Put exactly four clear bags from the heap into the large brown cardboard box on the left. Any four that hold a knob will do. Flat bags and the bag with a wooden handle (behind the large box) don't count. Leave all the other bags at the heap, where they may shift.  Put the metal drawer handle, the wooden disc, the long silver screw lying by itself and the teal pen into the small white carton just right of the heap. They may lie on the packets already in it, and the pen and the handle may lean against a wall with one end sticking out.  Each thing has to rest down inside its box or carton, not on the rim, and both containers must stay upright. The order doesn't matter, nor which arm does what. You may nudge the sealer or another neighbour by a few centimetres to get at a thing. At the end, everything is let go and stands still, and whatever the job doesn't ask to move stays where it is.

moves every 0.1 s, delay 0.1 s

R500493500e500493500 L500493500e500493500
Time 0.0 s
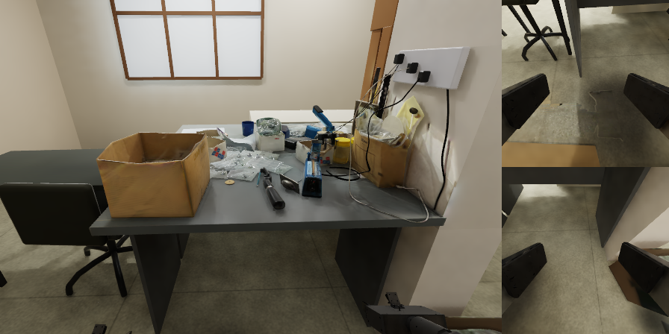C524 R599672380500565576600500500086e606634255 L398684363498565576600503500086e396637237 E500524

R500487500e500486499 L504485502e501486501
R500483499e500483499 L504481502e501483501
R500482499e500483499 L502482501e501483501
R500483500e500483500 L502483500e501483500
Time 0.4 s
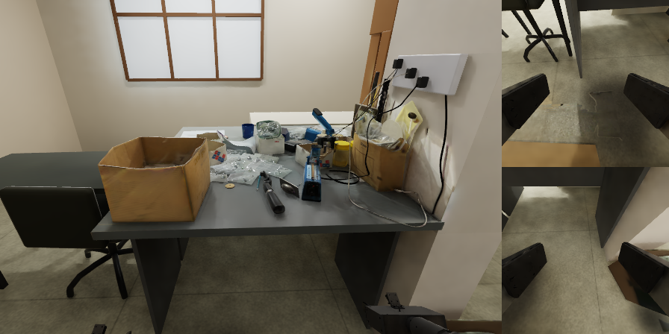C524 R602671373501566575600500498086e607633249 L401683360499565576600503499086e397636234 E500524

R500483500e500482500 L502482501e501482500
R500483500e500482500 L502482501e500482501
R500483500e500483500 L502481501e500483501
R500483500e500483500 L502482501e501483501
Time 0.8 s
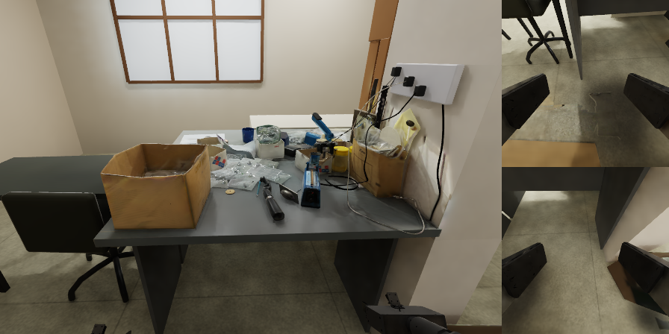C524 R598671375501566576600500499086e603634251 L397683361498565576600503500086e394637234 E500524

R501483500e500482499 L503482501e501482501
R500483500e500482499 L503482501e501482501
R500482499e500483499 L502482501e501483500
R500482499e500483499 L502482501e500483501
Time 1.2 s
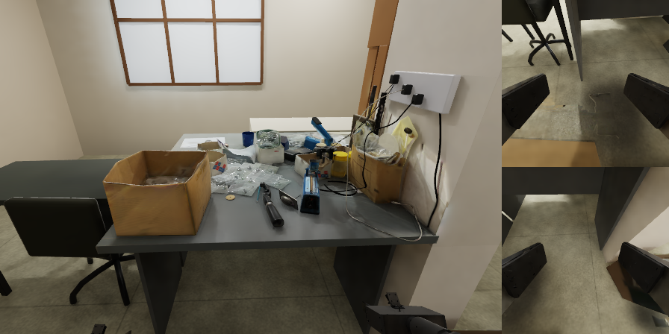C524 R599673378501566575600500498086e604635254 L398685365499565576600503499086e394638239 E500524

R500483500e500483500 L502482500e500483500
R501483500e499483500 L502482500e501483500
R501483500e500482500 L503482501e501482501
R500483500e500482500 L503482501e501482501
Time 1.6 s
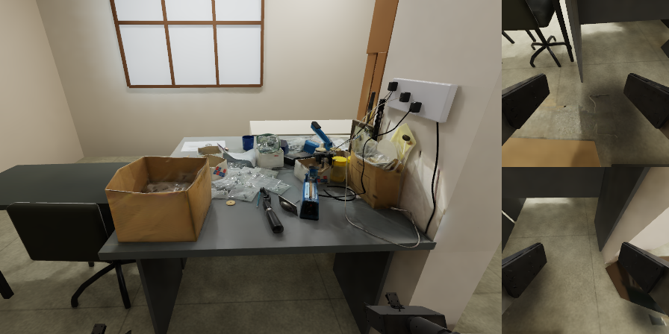C524 R599673377500566576600500499086e605636252 L398685362498565576600503500086e395639235 E500524

R500482500e500483500 L502482501e501483501
R500483500e500483500 L502482501e501483501
R500483500e500482499 L502482501e500482501
R500482499e500482499 L502482501e500482501
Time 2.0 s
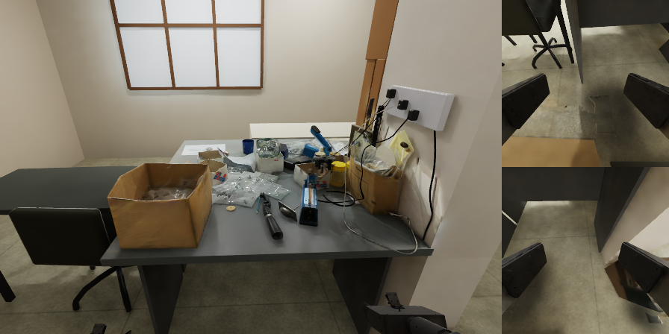C524 R598672375501566576600500499086e603634250 L397684362499565576600503499086e393637235 E500524

R500483499e500483499 L503481501e501483501
R500484500e500484500 L503483501e501484501
R500491500e500490500 L502490501e501490501
R500497500e500497500 L502496501e501497501
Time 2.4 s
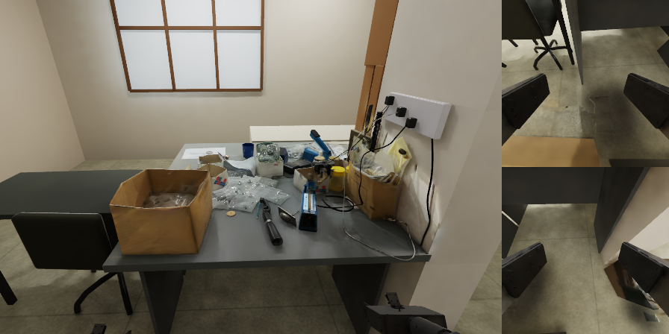C524 R600673376500565576600500499086e606635251 L399685361498565576600503500086e396638234 E500524

Re500499500 L502499501e500499501
Re500500499 L502499501e500499501
Re499500499 L502499501e501499501
L502499501
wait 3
L498499500e499499500
L493499501501500502500e495499499
L486498502502501504500e490498499
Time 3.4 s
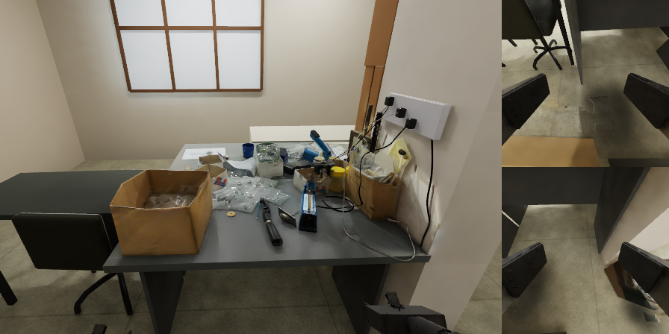C524 R599673376500565576600500499086e606635251 L399685361498565576600503500086e395638234 E500524

L479496503502502505500e486497499
L473495504503502507500e481496499
L467493505504502509500e477494498
L461489506504503511500e473492498
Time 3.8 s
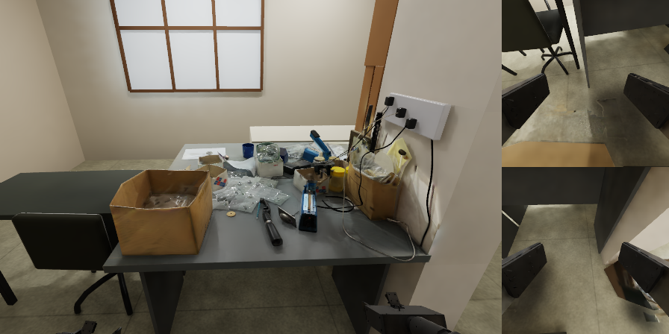C524 R599673376500565576600500499086e606635251 L389683363495561579599513497086e388637234 E500524

L456485507505504512500e469490498
L453481508505505513500e466487498
L452476509506506515500e463484499
L450470510506507516500e461480499
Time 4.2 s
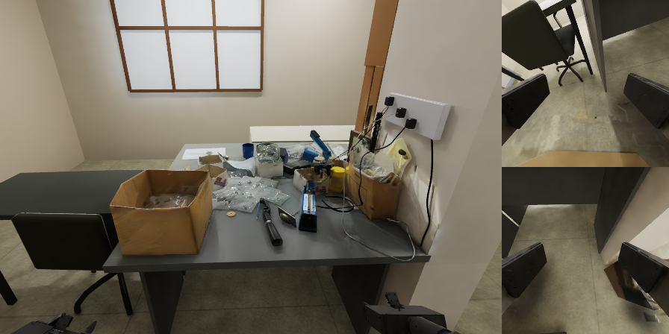C524 R599673376500565576600500499086e606635251 L370675366489553584595532492086e374632233 E500524

L450464511506508517500e460476500
L452457512507509518500e460472501
L455452513507510519500e460467502
L461446514507511520500e461463504
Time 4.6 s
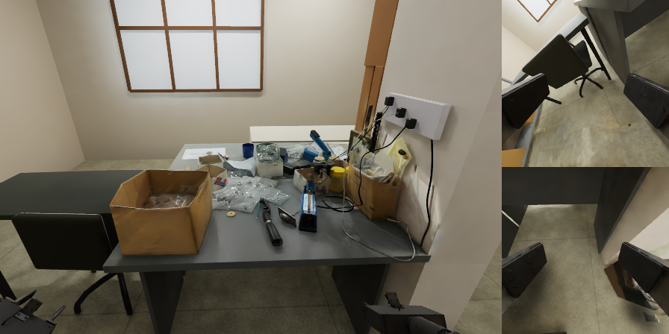C524 R599673376500565576600500500086e606635251 L349659371488541590581556485086e357621233 E500524

L467439515506513521500e463458505
L474435515506514521500e465454507
L482430516506515521500e468450509
L492429516505517523500e472446511
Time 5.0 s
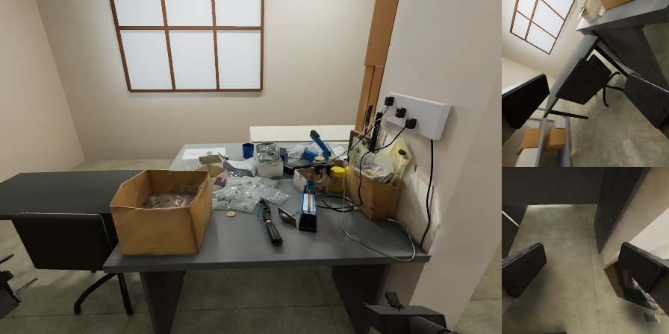C524 R599673376500565576600500500086e606635251 L336632377496529595556580478086e342602236 E500524

L502427515505518523500e478445512
L513428513504519524500e483441514
L524429512503519522500e488438516
L534433510502520523500e494438517
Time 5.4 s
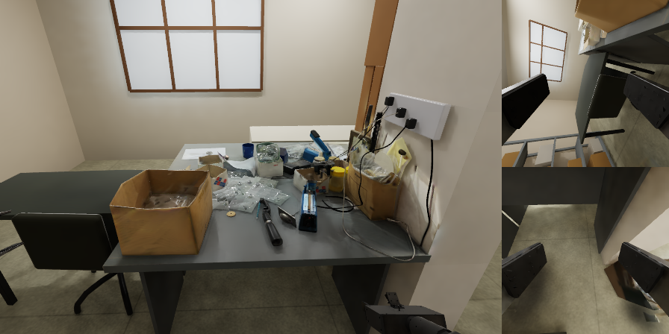C524 R599673376500565576600500500086e606635251 L339600383513525596517595473086e333578242 E500524

L543438507501521523500e501438519
L552444504500522523500e507439519
L561454500498523523500e513440521
L564456495499522524500e519442520
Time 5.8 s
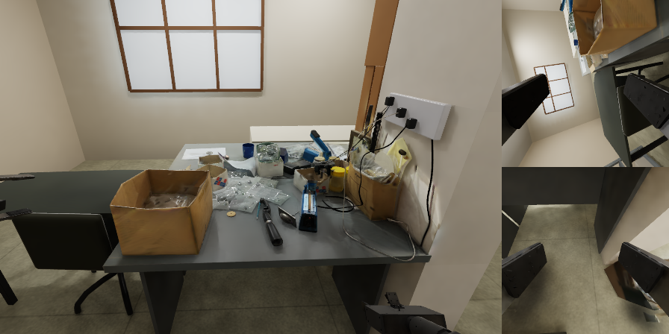C524 R599673376500565576600500500086e606635251 L359576386534533588475593474086e334551250 E500524

L567466491498522523500e524445519
L570474487496523522500e530448521
L571482482495522522500e535452520
L570491477494521522500e538457519
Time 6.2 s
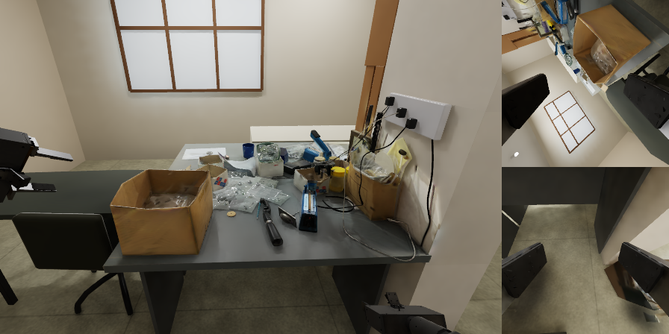C524 R599673376500565576600500500086e606635251 L389561381548551571438577486086e345528259 E500524

L568497473493521522500e541461518
L564504470493521521500e544466517
L560509467493520520500e546470515
L555512465492519520500e547475514
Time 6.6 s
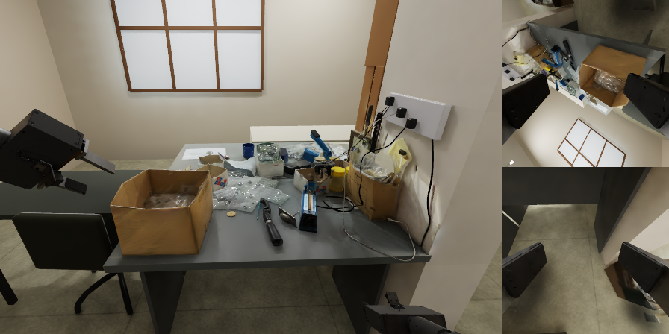C524 R599673376500565576600500500086e606635251 L418561369547573549415552504086e363512266 E500524

L550515463491518520500e547480513
L544518463491517518500e545484511
L538519463492516517500e544488508
L532519463492514517500e541491506
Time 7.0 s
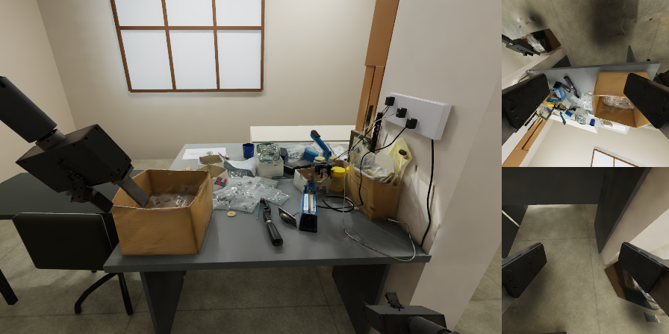C524 R599673376500565576600500500086e606635251 L439568353534590527407528522086e383504271 E500524

L527518464492513516500e539494505
L523517467493512514500e536496504
L519516469493511512500e533498502
L514514472494509511500e529499502
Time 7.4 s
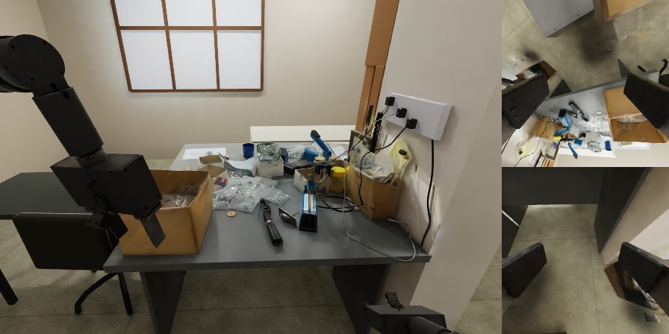C524 R599673376500565576600500500086e606635251 L450576338516598511408511538086e399501274 E500524

L511511476495507510500e524500501
L509510480495506508500e521501502
L506508484496505506500e517501501
L504505489498504505500e511501500
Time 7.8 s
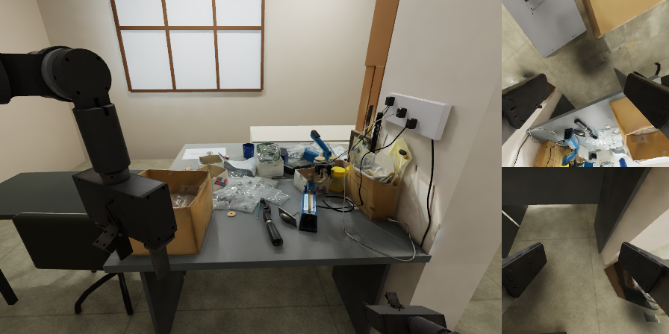C524 R599673376500565576600500500086e606635251 L454581328503600502412502547086e409501274 E500524

L502502494499502503500e506501500
Le502500500
hold
hold
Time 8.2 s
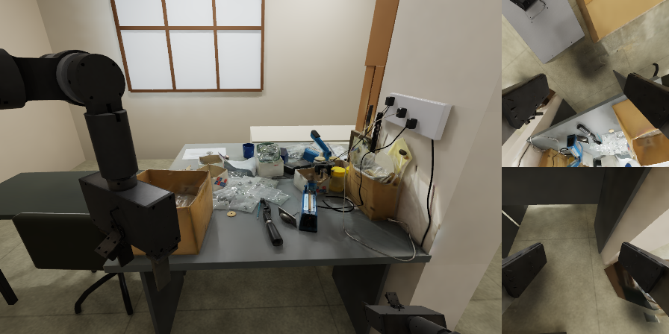C524 R599673376500565576600500500086e606635251 L455582326500600500413500550086e412502274 E500524

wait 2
R502500500e501500499
R509500500501501500500e505499498
R517500500501502499500e510499496
R525500499502503499500e515498495
R533499499503504499500e520497493
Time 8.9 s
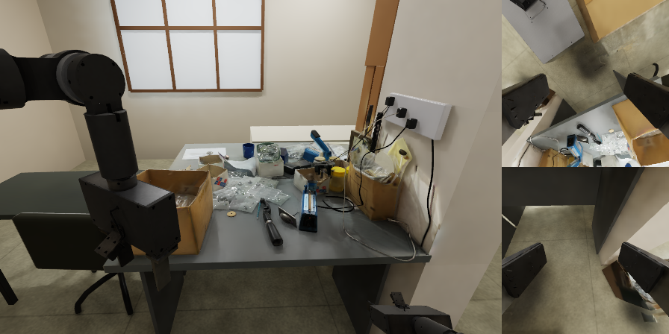C524 R605673376503564577600499497086e609635250 L455582326500600500413500550086e412502274 E500524

R541498498503505498500e524496492
R548496497503505498500e527494490
R553493496504505497500e531492488
R557490494505505497500e535489486
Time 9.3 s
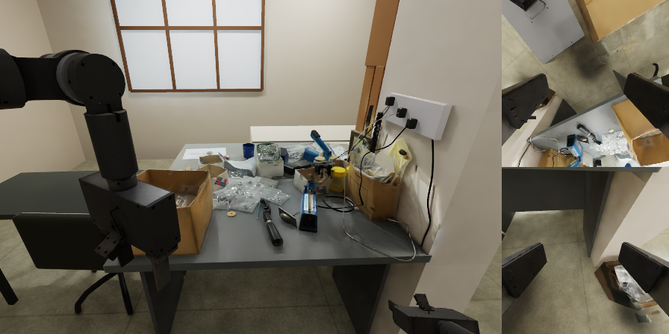C524 R623671375510560579599497490086e620633246 L455582326500600500413500550086e412502274 E500524

R561486493506505497500e537486484
R565481492506505497500e539482483
R565475490506504496500e540477483
R565469489507503496500e541472481
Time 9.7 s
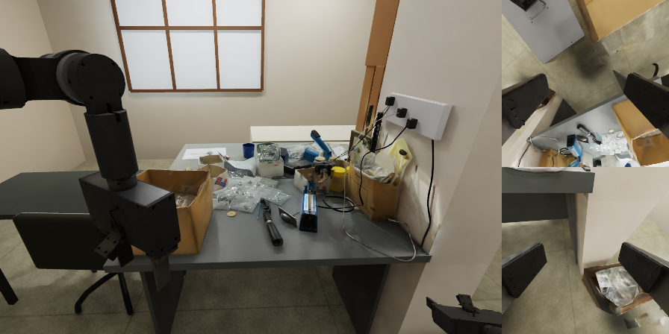C524 R650664372518552583598494482086e636626240 L455582326500600500413500550086e412502274 E500524

R565463488507502495500e541467481
R561456487507501495500e540462481
R556450487506499495500e538456481
R551445488505497495500e536450483
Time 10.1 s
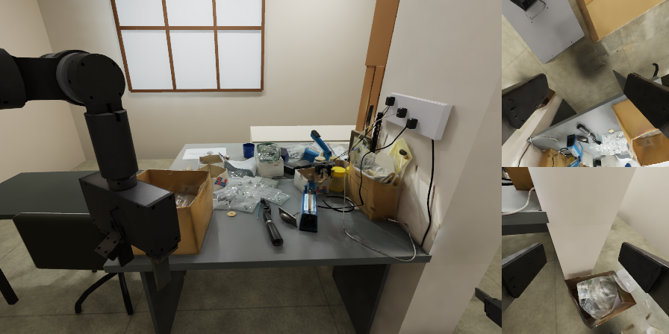C524 R677647367523541588597491479086e653611232 L455582326500600500413500550086e412502274 E500524

R543441489506497496500e532446484
R534436490505495496500e527441486
R525434492503493495500e523436489
R515432494502493497500e517434492
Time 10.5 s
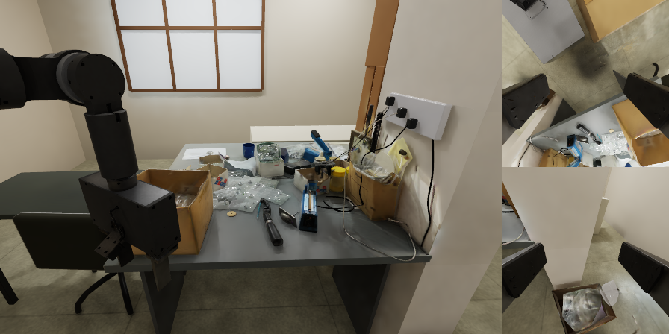C524 R694621363519533593598488484086e666587225 L455582326500600500413500550086e412502274 E500524

R504432495500491496500e511430495
R494434497498489496500e504427499
R484435500497489498500e497428503
R474439501495489498500e491430506
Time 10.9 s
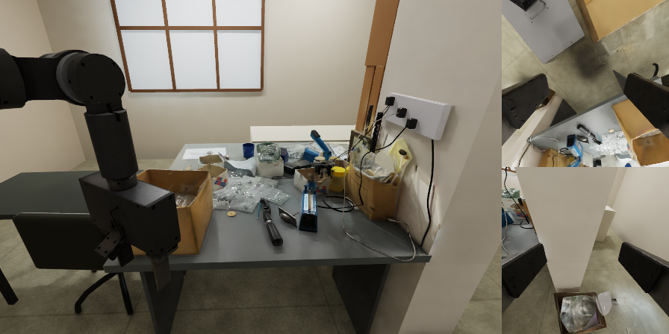C524 R694592361507532594599485498086e670557224 L455582326500600500413500550086e412502274 E500524

R464446502493489498500e484431510
R456452502491488498500e477433513
R450459501489489499500e471437516
R443467500488489498500e465442519
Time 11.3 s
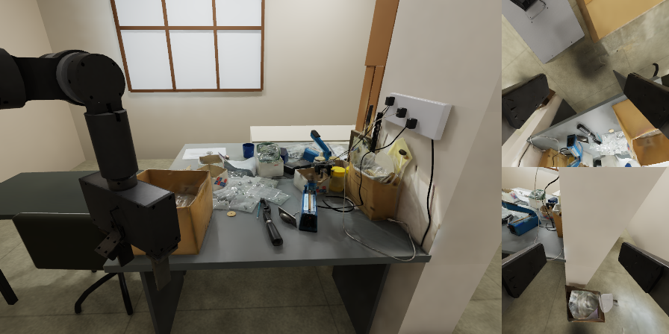C524 R677569362491543590597484517086e662528229 L455582326500600500413500550086e412502274 E500525

R439475499486490498500e461447521
R436481497485491498500e456452523
R435490494484492498500e453458524
R434495492482493498500e451465524
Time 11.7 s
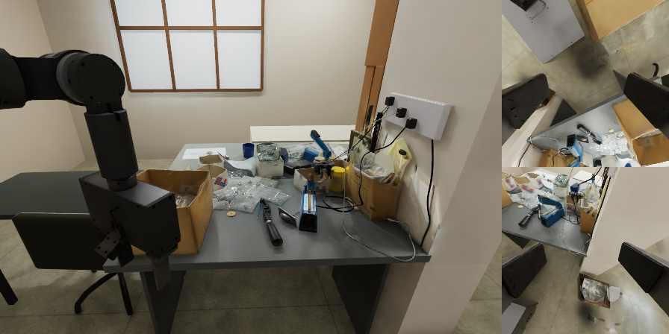C524 R650559361480561577593488534086e644506237 L455582326500600500413500550086e412502274 E500525

R435502489482494497500e449471524
R438507486482495496500e447476522
R440510483482496495500e447482521
R443514481482497495500e449487519
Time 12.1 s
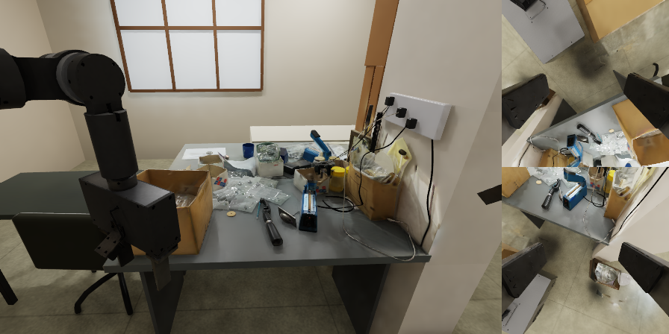C524 R622561355478581555590495544086e622494247 L455582326500600500413500550086e412502274 E500525

R447516478482499495500e450492518
R452517476483499494500e452496515
R456518476484499494500e455499513
R461518476486500494500e458502511
